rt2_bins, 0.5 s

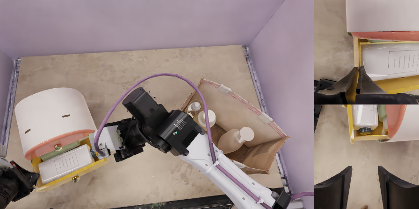R 244 81 260, -16 74 -65, 92 34 17, 46. L 158 348 173, 58 5 -81, 40 -89 23, 5. Camera 139 2 852, 35 -6 -93, -2 -100 5

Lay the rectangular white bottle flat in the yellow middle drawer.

0 128 127 128 128 127 128 123 149 138 135 133 118 129 255
